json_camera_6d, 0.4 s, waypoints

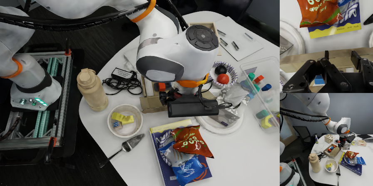R 135 48 662, 2 47 88, -100 4 0, 49. Camera 804, 0 -45 -89
{"arm": {"position": [0.135, 0.048, 0.662], "rotation": [0.030, 0.882, -0.471, -0.999, 0.036, 0.003], "gripper": 0.049}}

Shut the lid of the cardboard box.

{"arm": {"position": [0.142, 0.088, 0.721], "rotation": [0.110, 0.886, -0.451, -0.994, 0.098, -0.049], "gripper": 0.050}}
